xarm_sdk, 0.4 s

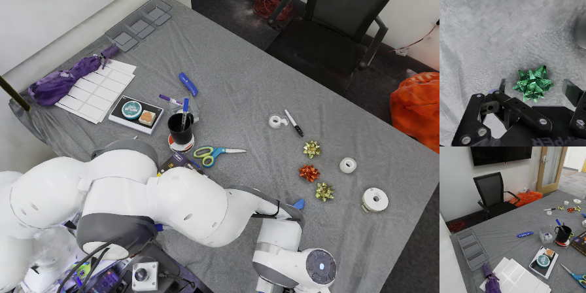R 376 -561 30, -1 1 -100, 93 36 0, 88. Camera 193 -443 1052, 35 29 -89, 64 -77 0
arm.set_servo_cartesian([376.0, -560.7, 30.0, -179.7, -0.6, 111.1])
arm.set_gripper_position(850)

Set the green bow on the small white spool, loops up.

arm.set_servo_cartesian([377.2, -564.6, 26.2, -179.6, -0.3, 111.3])
